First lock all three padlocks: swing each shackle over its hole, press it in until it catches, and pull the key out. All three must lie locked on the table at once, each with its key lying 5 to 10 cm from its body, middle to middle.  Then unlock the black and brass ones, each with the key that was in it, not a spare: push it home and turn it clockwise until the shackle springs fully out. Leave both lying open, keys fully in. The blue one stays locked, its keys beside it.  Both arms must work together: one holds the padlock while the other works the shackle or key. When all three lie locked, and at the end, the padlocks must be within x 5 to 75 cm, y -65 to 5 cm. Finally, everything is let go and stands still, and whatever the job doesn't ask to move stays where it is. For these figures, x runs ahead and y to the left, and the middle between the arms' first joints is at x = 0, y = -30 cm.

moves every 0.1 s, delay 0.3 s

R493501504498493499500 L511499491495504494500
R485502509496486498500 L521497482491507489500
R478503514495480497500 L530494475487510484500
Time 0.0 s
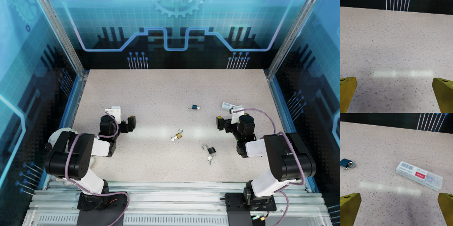C556 R567715389493543590599494511093 L436717391512542590599491492093

R475501519495476496500 L536492471486512481500
R474501518495474496460 L540497468483514480460
R472502515494473495460 L541500467481514479460
R472504513493473495472 L542497468481514479460
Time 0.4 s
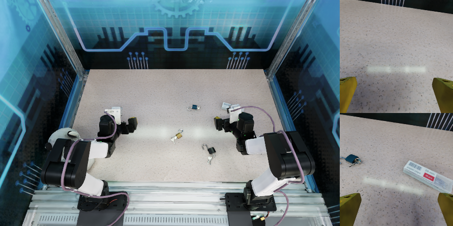C556 R564716390486546588598494519093 L438716388517546587598484490093

R472505512493473495492 L542493469483514478472
R473506511492473496500 L542488471484514478482
R474507509492473496500 L542484472485514477495
R474507508492472496500 L543481473485515477500
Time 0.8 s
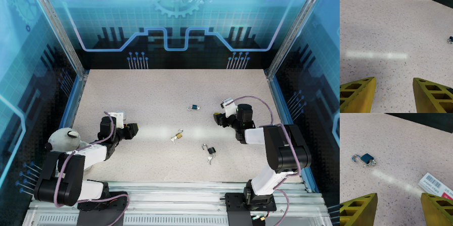C556 R556716397467552579590491544049 L450717376538556574591462483038

R474507507491472496500 L543480473486515477500
R474508506491472497500 L543479473486515477500
R474508505491472497500 L543478472486514477500
R473509502490472497500 L542477471486514477500
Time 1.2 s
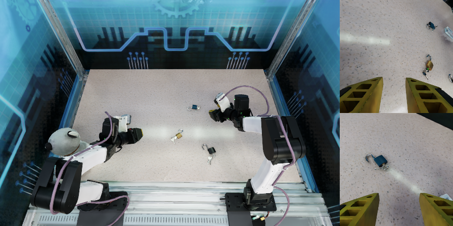C556 R549717402452559565576491564047 L460717367556559558579442482027

R472509500490472497500 L541477471486514477500
R479507495491478499500 L530480480490511482500
R478507491491479499500 L528481481492510483500
R480507490491480500500 L526483483493510484500
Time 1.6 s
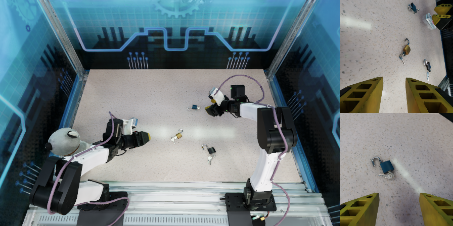C556 R544718407443564552562491578047 L470715359571555544566427484027

R480506495491481500500 L527486481493510485500
R484505493493485501500 L519490485494508488500
R486505490492487501500 L516490487495507489500
R487504489492488502500 L515490489496506490500
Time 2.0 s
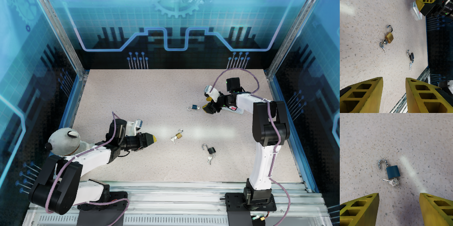C556 R539720410437569536545494589047 L479711353583547530552415489026

R486502493493489502500 L516491488497507490500
R487502493494489502500 L515492488497507491500
R487502492494490502500 L513491490498506492500
R488503493494490502500 L512490490499506492500
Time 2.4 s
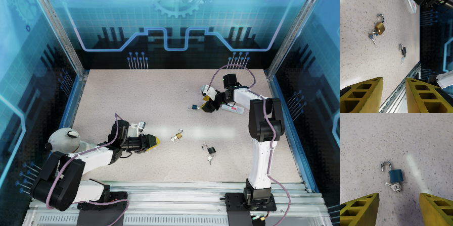C556 R536721411436572528536496593047 L483710349587542524545411493026

R488503493493491503500 L512491490499506492500
R489502492494492503500 L511493491499506493500
R491502491494493503500 L509493493499505494500
R492501490494494503500 L506492494501504495500
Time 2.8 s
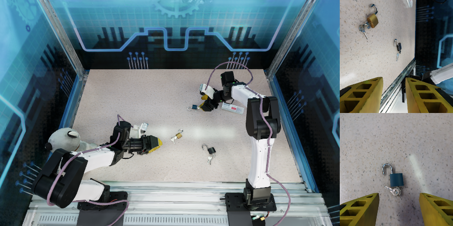C556 R534721412435573522529497596047 L486709347590538520540408496026

R492501491495495504500 L505493495502504496500
R493501491495496504500 L504494495502504497500
R493501491495496504500 L504494495502504497500
R494501493496497503500 L504494495501504497500
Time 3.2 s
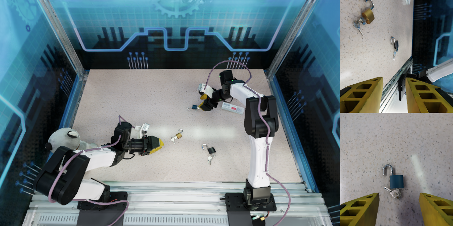C556 R534721412435574520526497596047 L487709346591536518537407497026

R495500496498498503500 L504495496501503498500
R497499497 L502497497
L501498499
hold
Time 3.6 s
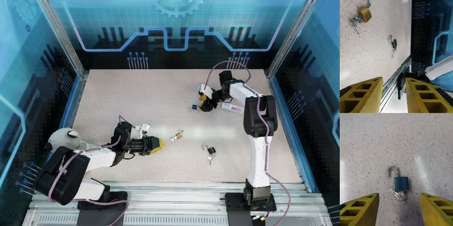C556 R532722411433572515523501597047 L488708345592535516536407496026

hold
hold
R496509504
R491516507500500499500
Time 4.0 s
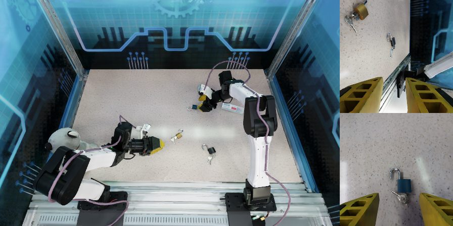C556 R531721410431571514522502597047 L488708345593534515535406495026

R491518507
R490517510
R491511513503500500500
R493507517504501500500
R493506517505501500500
R494505515504501500500
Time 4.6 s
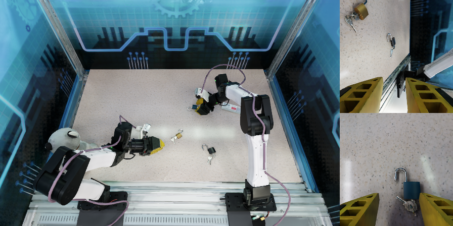C556 R528728409431572509520507598047 L488708345593534515535406495026

R496506512504502500500
R498507511504502500500
R499509509503502500500
R500510508502502499500
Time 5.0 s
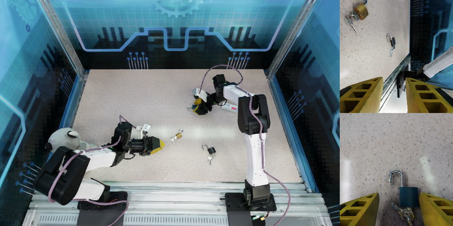C556 R526730411431572509519506598047 L488708345593534515535406495026

R500509507502502499500
R500506507502502499500
R500503507503502500500
R500503507503502499500
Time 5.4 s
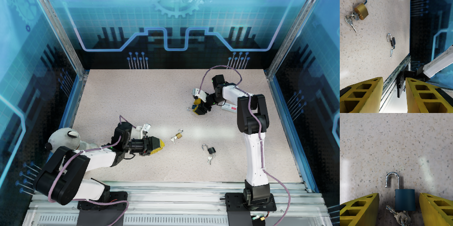C556 R526732412431572510519505598047 L488708345593534515535406495026

R500503507503502499500
R501504505
R501505503
R502505501
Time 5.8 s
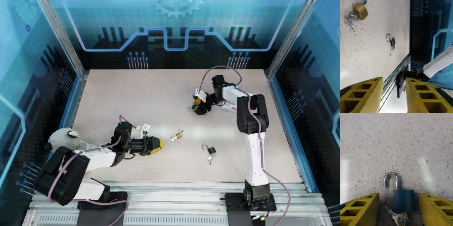C556 R526732412431571511519504598047 L488708345593534515535406495026

R502506499
R502505497
R501504497
R501502498
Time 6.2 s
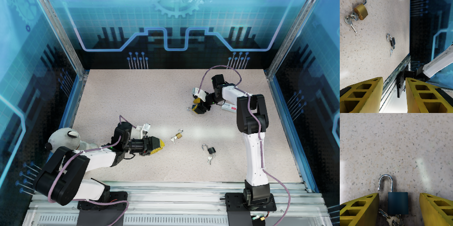C556 R526732414431571513520501598047 L488708345593534515535406495026

R501502497
R501502497
R501502497498500500460
R501502497498500500460
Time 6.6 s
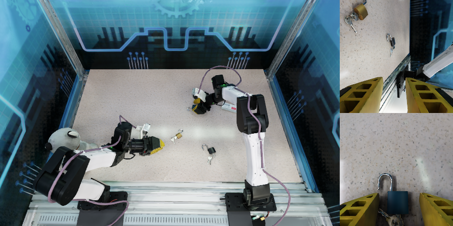C556 R526733414431572513521501598047 L488708345593534515535406495026

R501502497498500500474
R501502497498500500477
R501502497498500500477
R501502497498500500477
